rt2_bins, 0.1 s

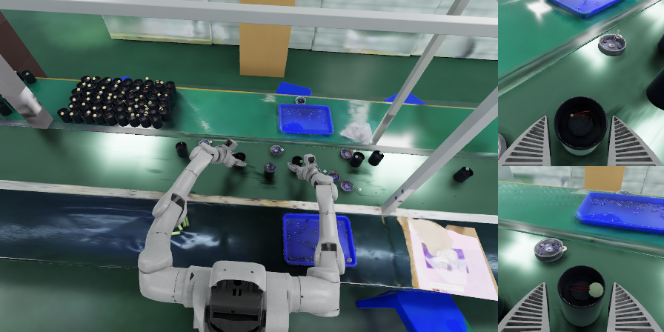R 735 -258 53, 76 23 -61, 28 -96 -1, 87. L 745 60 42, 47 -43 -77, -67 -74 0, 82. Camera -129 -20 1301, 55 2 -83, 6 -100 2

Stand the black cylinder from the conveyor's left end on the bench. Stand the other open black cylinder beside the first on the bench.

0 131 129 125 128 128 128 82 128 128 127 128 128 127 96
